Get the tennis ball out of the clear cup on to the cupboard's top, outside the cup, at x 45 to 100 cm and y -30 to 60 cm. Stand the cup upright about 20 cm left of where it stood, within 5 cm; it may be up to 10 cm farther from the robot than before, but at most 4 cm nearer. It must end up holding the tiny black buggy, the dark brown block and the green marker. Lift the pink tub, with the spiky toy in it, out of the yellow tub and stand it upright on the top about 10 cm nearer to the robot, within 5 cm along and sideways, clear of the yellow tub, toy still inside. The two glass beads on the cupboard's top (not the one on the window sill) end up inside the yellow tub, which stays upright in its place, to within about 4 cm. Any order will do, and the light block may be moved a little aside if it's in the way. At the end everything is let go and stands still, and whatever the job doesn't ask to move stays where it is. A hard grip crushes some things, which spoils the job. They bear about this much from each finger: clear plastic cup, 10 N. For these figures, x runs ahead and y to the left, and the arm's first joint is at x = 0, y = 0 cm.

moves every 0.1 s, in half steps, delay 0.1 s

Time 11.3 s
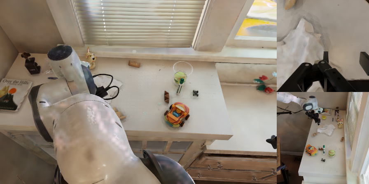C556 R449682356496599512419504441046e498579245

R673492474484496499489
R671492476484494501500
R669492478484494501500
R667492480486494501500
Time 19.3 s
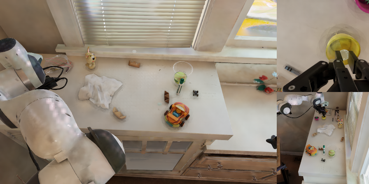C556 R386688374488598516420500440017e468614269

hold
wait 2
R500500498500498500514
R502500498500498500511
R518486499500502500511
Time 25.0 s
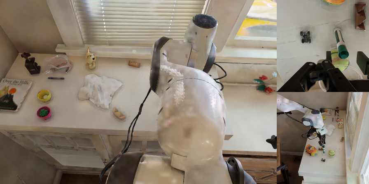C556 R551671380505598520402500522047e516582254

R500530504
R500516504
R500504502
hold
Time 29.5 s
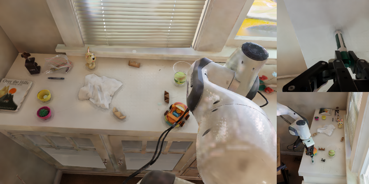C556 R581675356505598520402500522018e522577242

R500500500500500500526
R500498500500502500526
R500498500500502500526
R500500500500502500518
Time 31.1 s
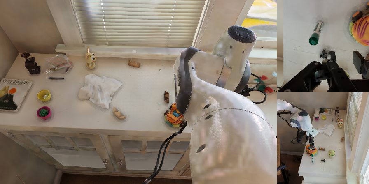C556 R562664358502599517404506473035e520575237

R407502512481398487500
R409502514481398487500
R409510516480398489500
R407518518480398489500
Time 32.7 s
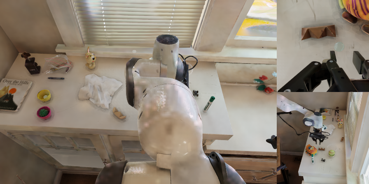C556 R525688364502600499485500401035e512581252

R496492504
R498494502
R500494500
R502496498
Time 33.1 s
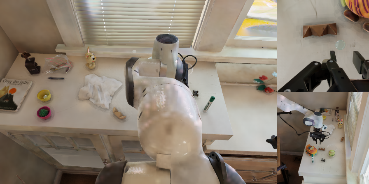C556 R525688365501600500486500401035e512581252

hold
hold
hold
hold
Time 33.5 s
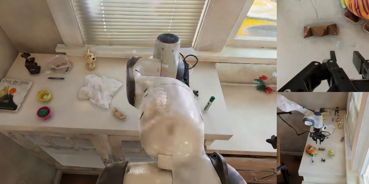C556 R525687365500600500486500401035e512581252

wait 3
R504516498
R510532496
R512544497
R514552501
R510552506
R508552508
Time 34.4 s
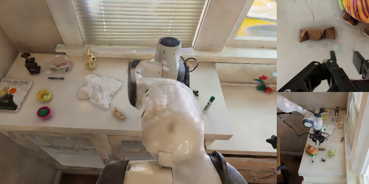C556 R526692364500600499486499401035e512582253

R504548508
R502544508
R502534508
R502522508
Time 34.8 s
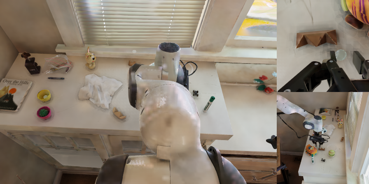C556 R527697364500600499486499401035e512583255

R504516508
R504512508
R504510508502500500465
R502510508502500500465
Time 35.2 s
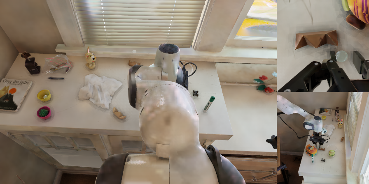C556 R527698364500600499486499401032e512583256

R502510506502500500468
R502510504500498500478
R486494503500500500481
R470480503500500500481
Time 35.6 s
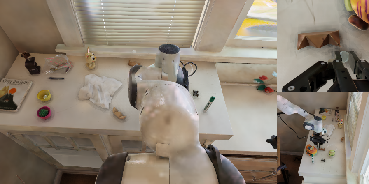C556 R527698365500600500486500401019e512583256

R440452505502500502481
R414424506
R380402504504504504490
R354394499504506504490
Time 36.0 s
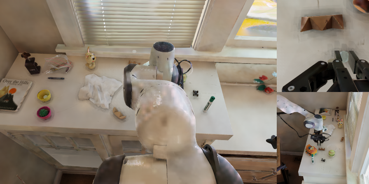C556 R517693367498600503489503401019e510582254

R334412494502506504490
R324436494502506502490
R322462494500506502490
R326478496500506500490
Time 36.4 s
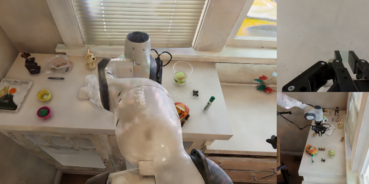C556 R489683368494600507489506401019e506581251

R328486502500508500490
R329490510502508500490
R329492518504508500490
R329494524504508500490
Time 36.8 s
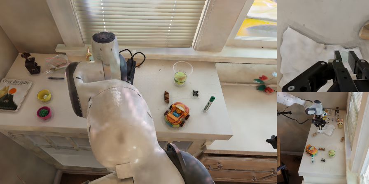C556 R462682367491599508489507401019e499582252

R326494528506508500490
R324494530506506498490
R322494532506506498490
R322494532508506498490
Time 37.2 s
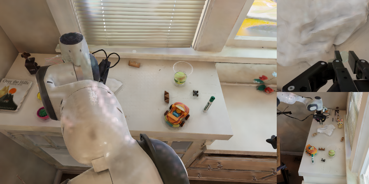C556 R434682368488599510488508401019e491587256

R322494532508508496490
R324494532508508496490
R332496532506506494490
R342498531506506494490
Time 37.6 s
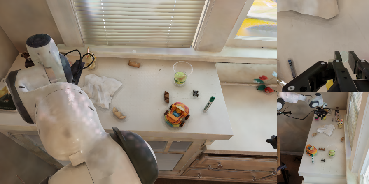C556 R407682370484598513488511401019e481596262

R374508530504506492490
R401516527504508492490
R437524525504508490490
R463528520504508490490
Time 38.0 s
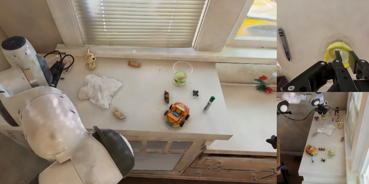C556 R389686372483597514487512402019e473606267

R483516515502506490490
R495500512502506490490
R500488508502506490490
R502482504502506490490
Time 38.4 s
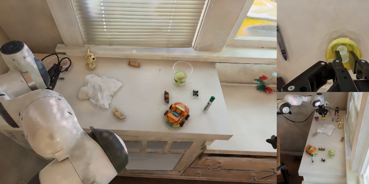C556 R386690373483597514487512402019e470611269

R504482502502506490490
R506484500502506490490
R504488500502504492490
R500494498502504494490
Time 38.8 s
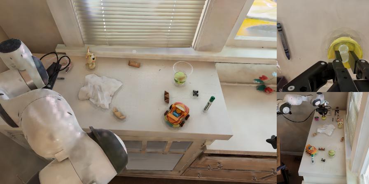C556 R387688374486598515486513402019e469612269

hold
hold
R504504502
R504502502
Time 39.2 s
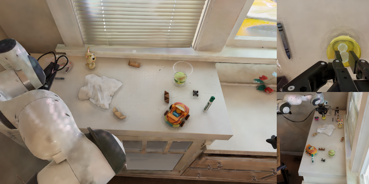C556 R386688373487598516485514402019e469612268

hold
hold
hold
hold
R498498498500498500514
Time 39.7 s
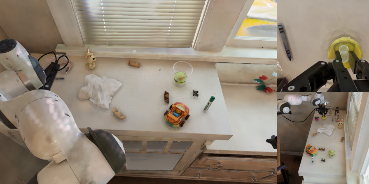C556 R387688374488598516485514402019e469612269

R498498498500498500509
R514482501502496496509
R530470501504494492500
R568450505509490484500
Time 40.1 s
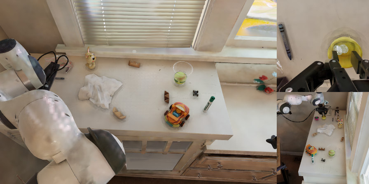C556 R387687375488598518485516402028e469611268

R600436505511484476500
R644444503511480469500
R674458496512478463500
R695478491512476461540
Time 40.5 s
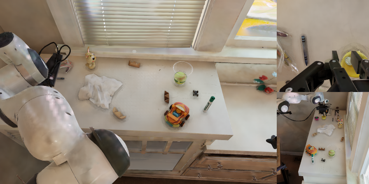C556 R403679380500597525494525403028e473605265

R701494487512474459540
R699502487512472461540
R697506485510472460540
R693506485508472460538
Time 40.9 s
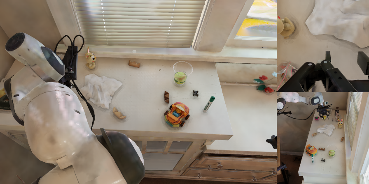C556 R433677384520592533510532406058e480595260

R691506485508472460529
R687506485506472458521
R685508485504472458512
R681510484502472458500
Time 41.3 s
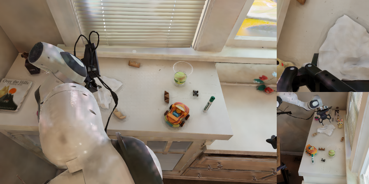C556 R462676387539582541526533409088e486589256

R679510486500474460500
R679512488500474460500
R677512490498476460500
R675514490496478460500
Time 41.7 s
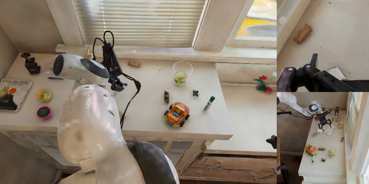C556 R491675390555569547542526413088e491586254

R673514490494480460500
R671516490494480460500
R669518492494482462500
R656526493494486466500
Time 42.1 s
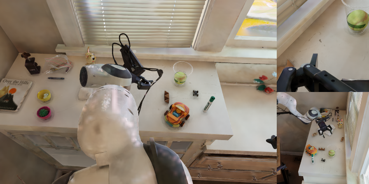C556 R520673392568552551553513416088e495585255

R644534495493488470500
R612550495493490478500
R584566496495492486500
R548576494494494494500
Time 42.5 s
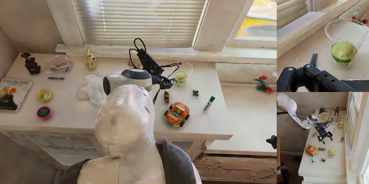C556 R542674393575540553557502418088e497587258

R526582493496496500500
R508566492496496504500
R500550494496496506500
R496536496498496508500
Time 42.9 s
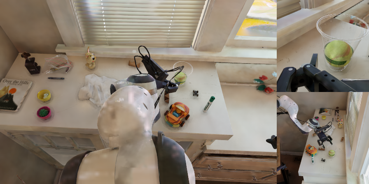C556 R545681392576538553557498418088e496589261

R496528496498496508500
R496528496498496508500
R496528494498496508500
R500526492498496506500
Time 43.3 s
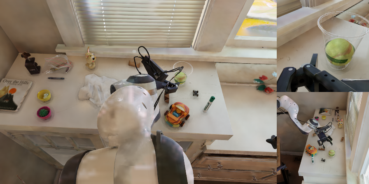C556 R545682393575539554558499419088e496590262

R502520492
R500514490
R498506492
R496500496
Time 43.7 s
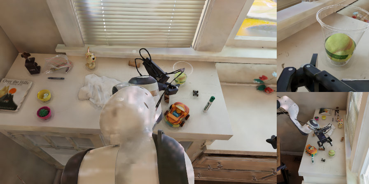C556 R545685392574540554559500419088e496590263

R496498498
R496496498
R496496498
R498496498
R500496498
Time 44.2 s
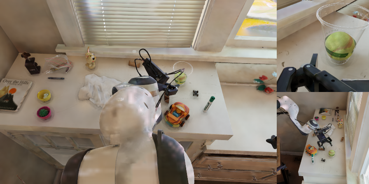C556 R545685392574541554559500420088e496590263

R500496496
R500496496
R500496496
R500498496
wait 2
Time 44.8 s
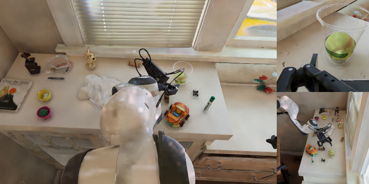C556 R545684392573541554560500420088e496590262

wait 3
R514504511
R527508521
R543514532
R550520544
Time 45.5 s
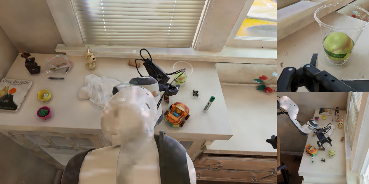C556 R547684391574541553559500419088e497590263

R547522554
R543522558
R537520560
R535518560
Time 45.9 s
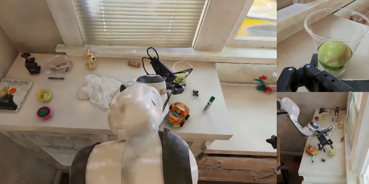C556 R555686395575541553558500418088e498592266

R531516558
R530516553
R520514545
R510514537
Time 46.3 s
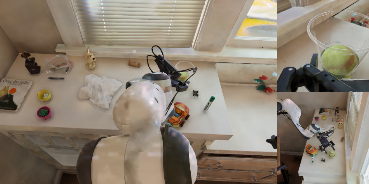C556 R560686399575540553557501418088e499595269

R502498532498496496500
R499482528500496492500
R499466528505496488500
R501452524507496484500
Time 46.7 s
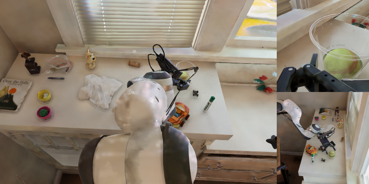C556 R560685401575539554558501419088e500596270

R503442520509498480500
R501436514511500480500
R499430512509500486500
R498428510506500490500
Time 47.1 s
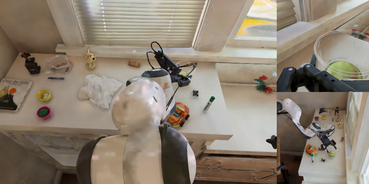C556 R560677402577531556559499419088e499595269

R492428508502496492500
R488430507498492490500
R476444507491486486500
R464462504487480481500
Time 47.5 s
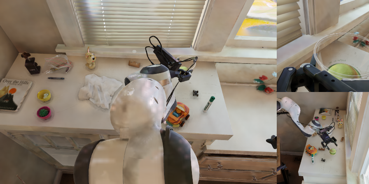C556 R559668404576527559561500421088e499592266

R448480504481472477500
R436490505475466473500
R426498507471458469500
R422500506468454464500
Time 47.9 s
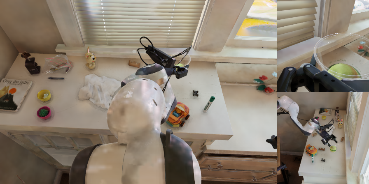C556 R550665406570523568572485432088e498590263

R426502507466454460500
R432504505464456458500
R442508503464460454500
R450512504464462452500
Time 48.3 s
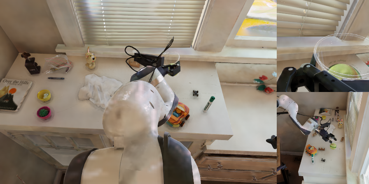C556 R539666407557521579579461453088e497589261

R460516504462466448500
R468518504462468446500
R474520505465470444500
R476522505465470442500
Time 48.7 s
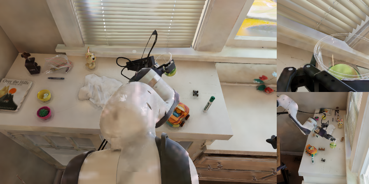C556 R533668407549521585573436474088e496588261

R480528507465474440500
R482530507465476438500
R488534509465482436500
R494534510465488434500
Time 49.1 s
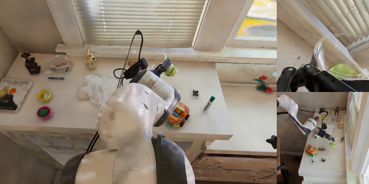C556 R531671407544521587554416493088e494589261

R498534508467492432500
R502532510469496432500
R504522510473500435500
R505510512477502435500
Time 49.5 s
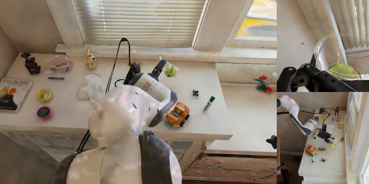C556 R530676406546521586526404509088e490592263

R505500512483502441500
R505494512486502447500
R505492512490502457500
R506492510492504466500
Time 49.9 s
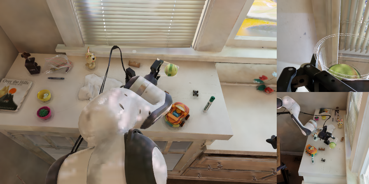C556 R530677407549516585503401516088e486595264

R506494510493504476500
R506492508497504482500
R506492510499504488500
R506492510498504490500
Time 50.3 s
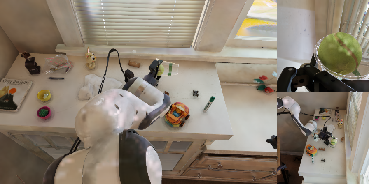C556 R530677407550514585497402518088e484596264

R504494508498504490500
R502496510498504492500
R500498510500502494500
R500500508
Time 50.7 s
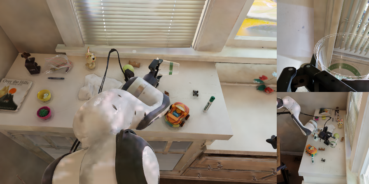C556 R531676407552513584494402519088e483596264

R500502504
R502500502
hold
hold
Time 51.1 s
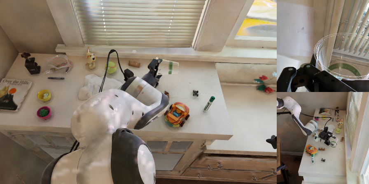C556 R531676408553512584492402519088e482598265

hold
hold
hold
hold
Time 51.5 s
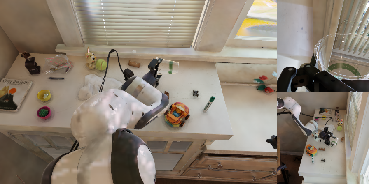C556 R531676408553512584492402519088e482598265

hold
hold
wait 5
R496498496504500510500
R494494496505502518500
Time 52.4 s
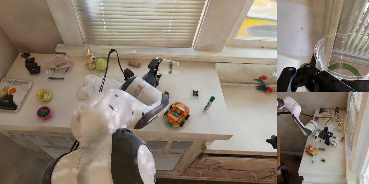C556 R531676408553512584493402518088e482597265

R488490493511504531500
R484488491514504541500
R480486489520504553500
R479486487523504561500
